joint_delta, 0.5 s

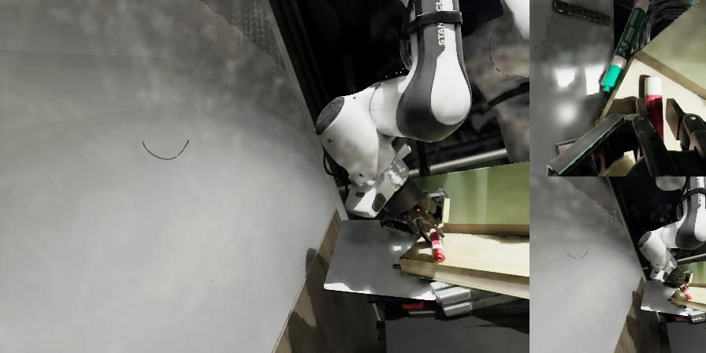R joints 18 -9 2 -171 -18 139 -57, 213 38 79, -26 -32 -91, -96 -1 27, 24. Camera 204 602 419, 49 -86 -18, -83 -39 -39

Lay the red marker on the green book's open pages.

R512471503507523464489503
